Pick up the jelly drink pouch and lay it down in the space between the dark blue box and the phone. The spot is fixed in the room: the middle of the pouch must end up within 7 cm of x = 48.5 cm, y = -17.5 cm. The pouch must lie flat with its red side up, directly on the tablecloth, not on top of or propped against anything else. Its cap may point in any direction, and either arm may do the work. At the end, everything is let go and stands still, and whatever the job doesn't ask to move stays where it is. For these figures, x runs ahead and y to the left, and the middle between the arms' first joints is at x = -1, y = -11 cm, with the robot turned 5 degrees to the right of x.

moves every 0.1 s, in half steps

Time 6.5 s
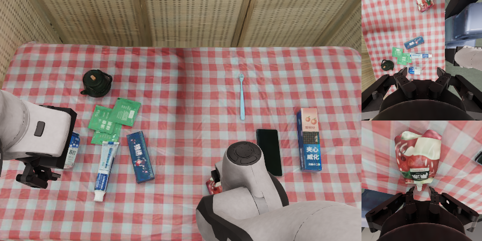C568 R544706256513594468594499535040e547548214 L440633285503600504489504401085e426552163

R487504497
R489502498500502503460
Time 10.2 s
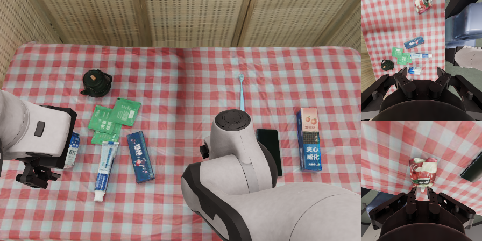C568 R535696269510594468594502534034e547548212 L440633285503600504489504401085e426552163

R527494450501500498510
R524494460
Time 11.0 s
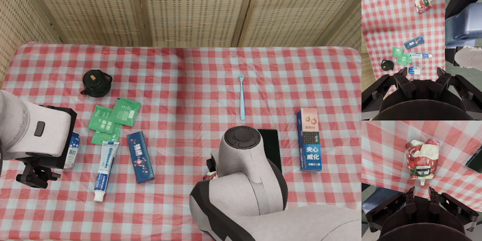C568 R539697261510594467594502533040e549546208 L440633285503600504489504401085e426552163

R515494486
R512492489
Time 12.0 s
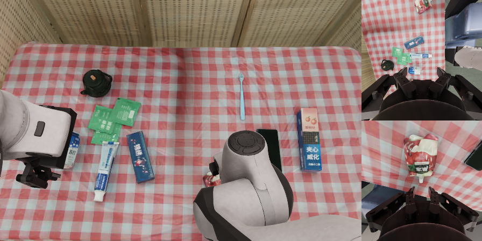C568 R541696259510594469594501534040e550545205 L440633285503600504489504401085e426552163

hold
hold
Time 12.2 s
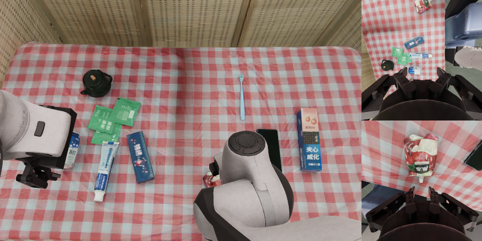C568 R541696259510594469594501534040e550545204 L440633285503600504489504401085e426552163

hold
hold
hold
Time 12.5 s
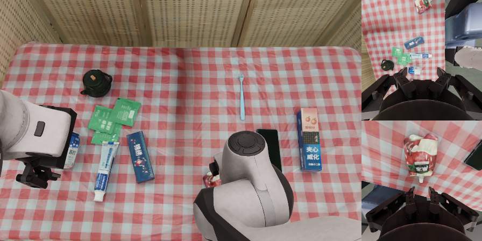C568 R541696259510594469594501534040e550545204 L440633285503600504489504401085e426552163

hold
hold
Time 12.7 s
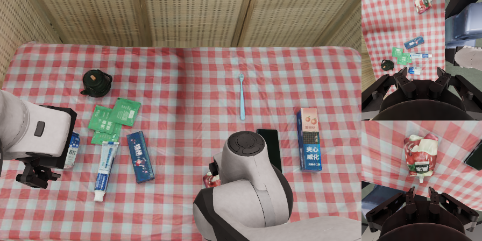C568 R541696259510594469594501534040e550545204 L440633285503600504489504401085e426552163

hold
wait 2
R497518503
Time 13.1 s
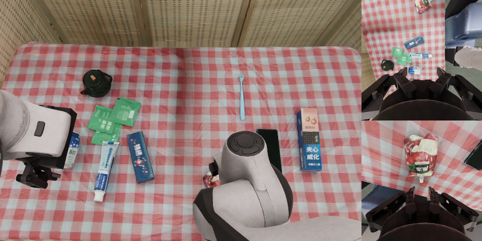C568 R540696259510594469594501534040e550545205 L440633285503600504489504401085e426552163

R495532506498502499500
R495542506
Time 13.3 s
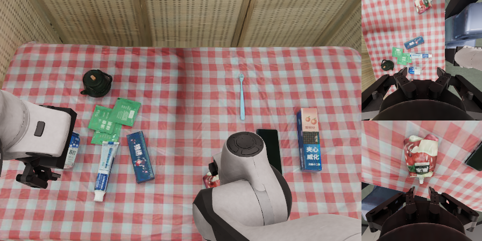C568 R540697259511595469594500534040e550546206 L440633285503600504489504401085e426552163

R493538505
R493534505
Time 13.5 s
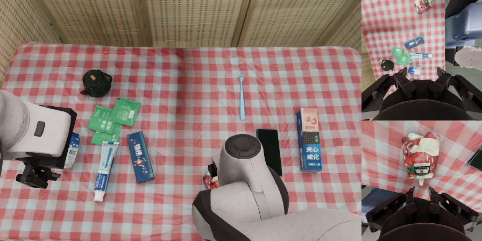C568 R541700259511594469594500534040e548547209 L440633285503600504489504401085e426552163

R493528508
R491526511
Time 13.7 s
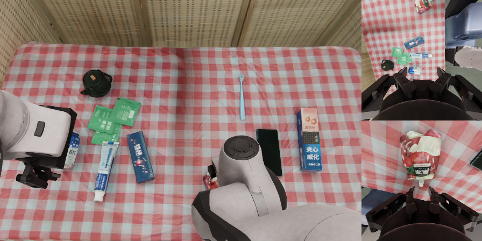C568 R541702258511594469594500534040e548547211 L440633285503600504489504401085e426552163

R491524511
R489524509
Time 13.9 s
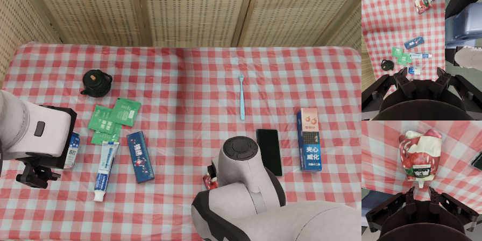C568 R541704259512594469594500534040e547548213 L440633285503600504489504401085e426552163

R489520509
R489518509
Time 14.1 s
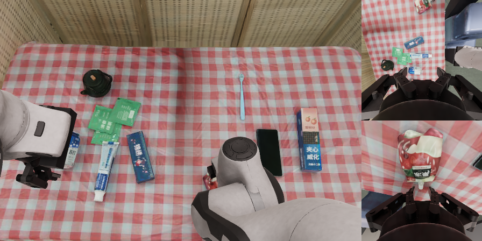C568 R541705259512594469594499534040e546549214 L440633285503600504489504401085e426552163

R488516508
R488512508
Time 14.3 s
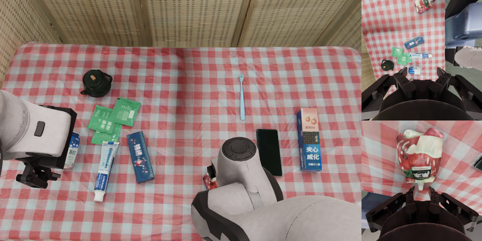C568 R541706259512594469594499534040e546549215 L440633285503600504489504401085e426552163

R488508508
R488506508
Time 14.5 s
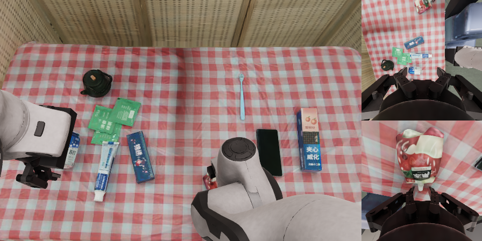C568 R541706259512594469594499534040e546549215 L440633285503600504489504401085e426552163

R486504507
R488504505
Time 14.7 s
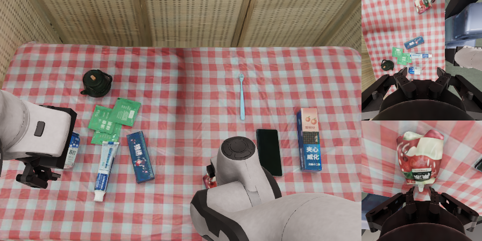C568 R540707260512594469594499533040e546549216 L440633285503600504489504401085e426552163

R492502503
R497502500499500502460
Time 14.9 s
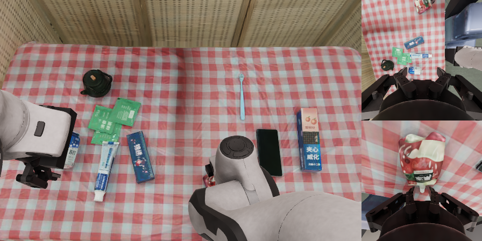C568 R539707260511594468594500533038e545550217 L440633285503600504489504401085e426552163

R501500498499500502460
R503498497500500500464
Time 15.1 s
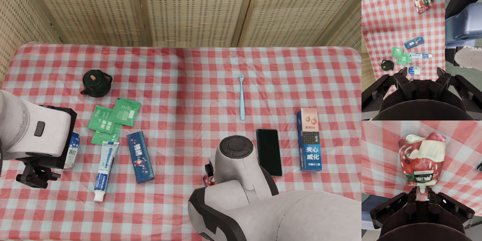C568 R539707260511594468595500532023e545550217 L440633285503600504489504401085e426552163

R504498498500500500473
R503498500500500500482
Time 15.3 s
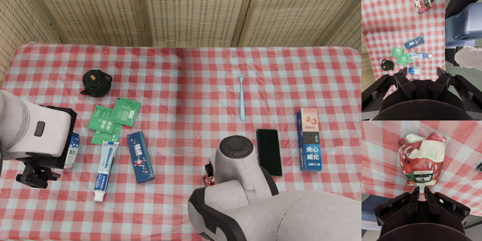C568 R539707260511594468595500532014e545550217 L440633285503600504489504401085e426552163

R503498500500500500487
R503498500500500500487
R503498500500500500487
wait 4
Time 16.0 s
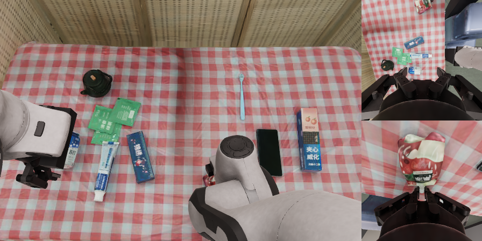C568 R539707260511594468595500532014e545550217 L440633285503600504489504401085e426552163

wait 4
R496476505
R494454510
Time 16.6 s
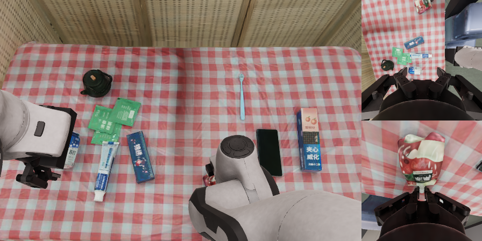C568 R539707260511594468595500532014e545550216 L440633285503600504489504401085e426552163

R474430546
R456412579
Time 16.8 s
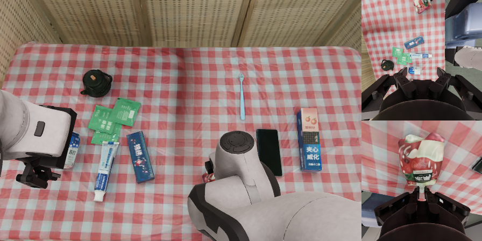C568 R538703263511594468595500533014e546549214 L440633285503600504489504401085e426552163

R445424598
R441446600
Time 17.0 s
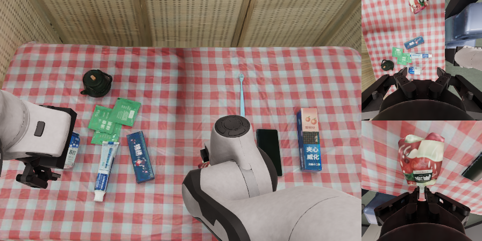C568 R535696270511595469594500534014e546548213 L440633285503600504489504401085e426552163

R442470592
R455490564
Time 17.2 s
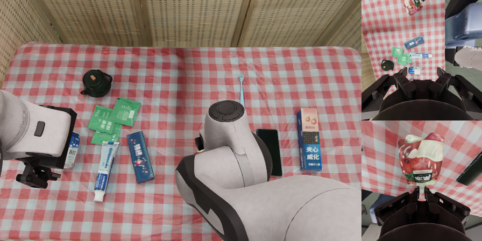C568 R531693277510595471594500535014e545549214 L440633285503600504489504401085e426552163

R455508564496504499490
R451516569494504498490
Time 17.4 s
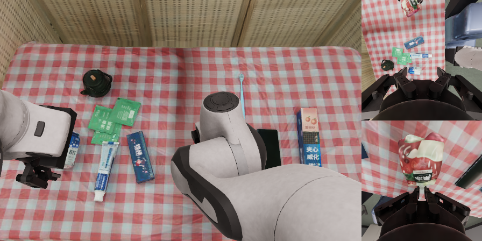C568 R529693281510595470594501535014e544550217 L440633285503600504489504401085e426552163

R445520579494504498490
R453516567494506498490
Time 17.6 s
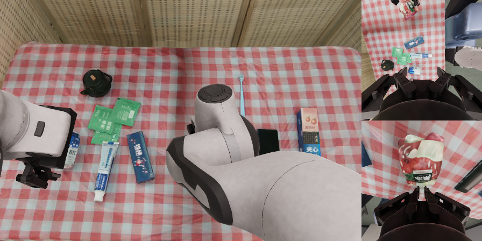C568 R526693286510595470594501535014e543552221 L440633285503600504489504401085e426552163

R453528567497506497490
R455536562497506497490
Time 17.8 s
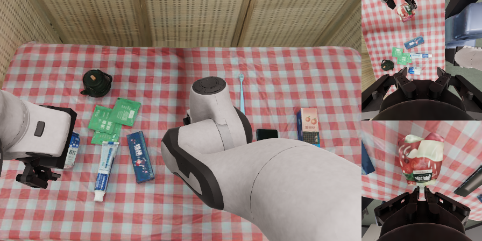C568 R524695291510595470594501535014e541554225 L440633285503600504489504401085e426552163

R456538557497506497490
R457538553497506497490
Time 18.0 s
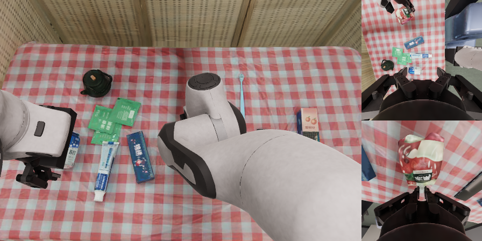C568 R521697294510595470594501535014e539557229 L440633285503600504489504401085e426552163

R464532545497506497490
R470530535497506497490
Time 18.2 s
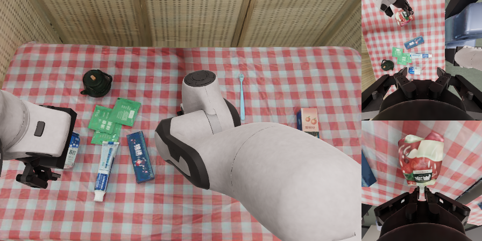C568 R520699297510595470594501535014e538559231 L440633285503600504489504401085e426552163

R476528525497506497490
R480524517497506497490
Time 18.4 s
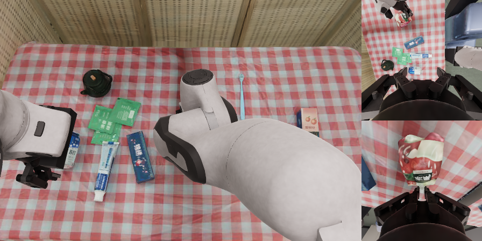C568 R519701299510595470594501535014e537561234 L440633285503600504489504401085e426552163

R482522511497506497490
R482520511497506497490
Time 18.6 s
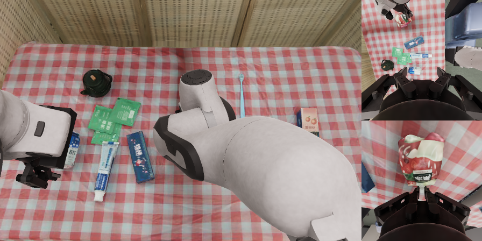C568 R519703299511594469594501535014e537562235 L440633285503600504489504401085e426552163

R482520511498506499490
R482520511500506497490
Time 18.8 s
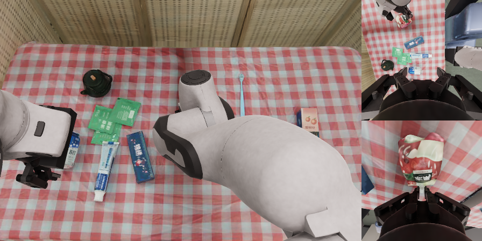C568 R518705300511594468594501535014e536563236 L440633285503600504489504401085e426552163

R484516510500506497490
R484510510501506498490
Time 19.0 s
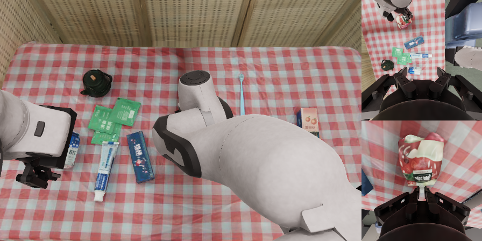C568 R518706300511594468594501535014e536564237 L440633285503600504489504401085e426552163

R485506508
R485504508
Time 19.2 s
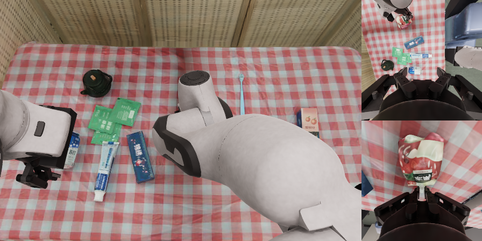C568 R518706300511594468594501535014e536564237 L440633285503600504489504401085e426552163

R485502508
R485502508
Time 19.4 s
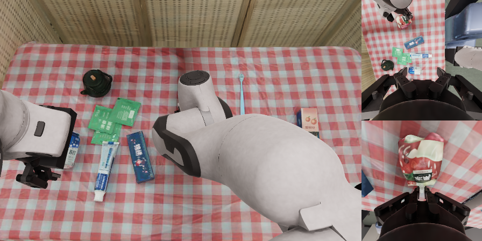C568 R518706300511594468594501534014e536564237 L440633285503600504489504401085e426552163

R488502508
R490504505
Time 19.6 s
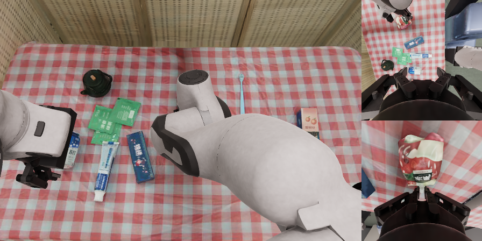C568 R517706301510594468594501533014e536564238 L440633285503600504489504401085e426552163

R495504503
hold
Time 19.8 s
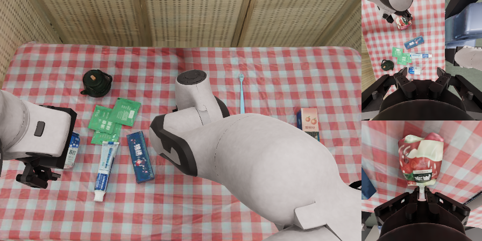C568 R516706301510594468595500533014e535565238 L440633285503600504489504401085e426552163

hold
R504500501
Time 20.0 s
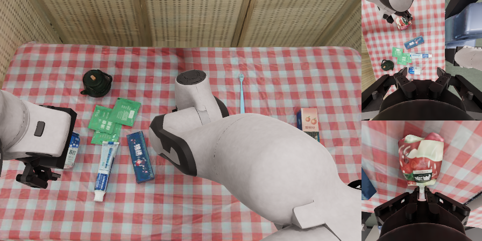C568 R516706301510594468595500533014e535565238 L440633285503600504489504401085e426552163

R504500501
R504500501
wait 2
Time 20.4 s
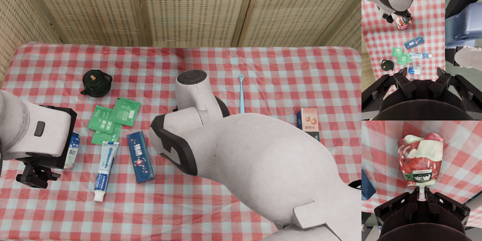C568 R516706301510594468595500532014e535565238 L440633285503600504489504401085e426552163

hold
R500500500500498500527
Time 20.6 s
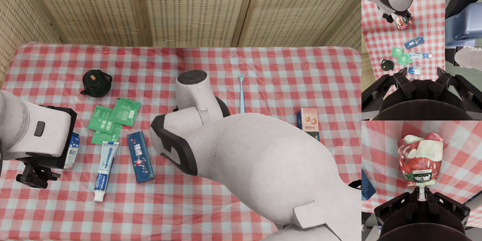C568 R516706301511594468595500532014e535565238 L440633285503600504489504401085e426552163

R498500499500498500527
R498500499500498500526
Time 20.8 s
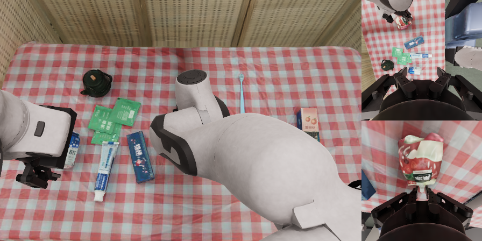C568 R516706301511594469595500532027e535565238 L440633285503600504489504401085e426552163

R501500498500498500517
R501500498500500500509
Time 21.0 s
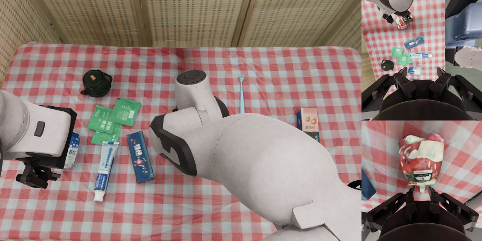C568 R516706301511594469595500533040e535565238 L440633285503600504489504401085e426552163

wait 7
R501480498
R501460498
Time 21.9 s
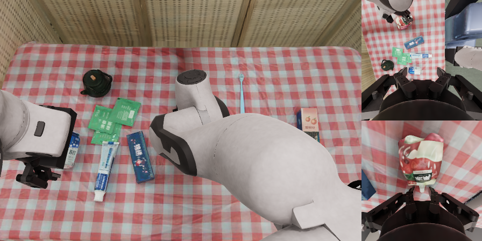C568 R516706301511594469595500532040e535565238 L440633285503600504489504401085e426552163

R501420498
R501384496
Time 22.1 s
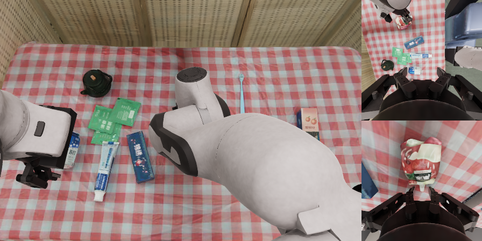C568 R516702302510595470595500532040e536563236 L440633285503600504489504401085e426552163

R504358493
R506344490
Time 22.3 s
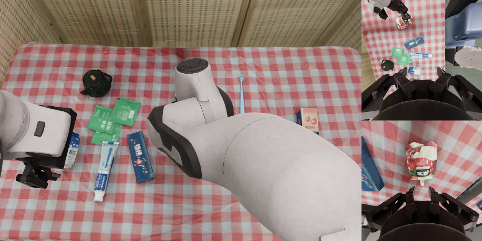C568 R515696302510595470595501532040e537560233 L440633285503600504489504401085e426552163

R508382488
R509426487
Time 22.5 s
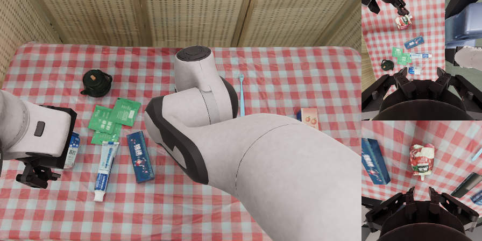C568 R515684303509595471595501532040e539556227 L440633285503600504489504401085e426552163

R512468486495498496500
R512494486494498495500
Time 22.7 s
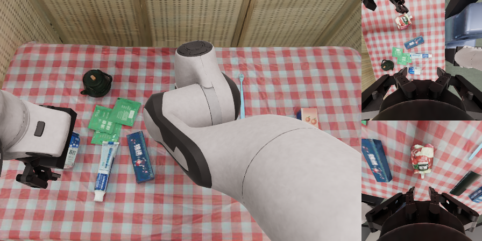C568 R515681302509595470595501532040e540555225 L440633285503600504489504401085e426552163

R512502489495498496500
R510502495
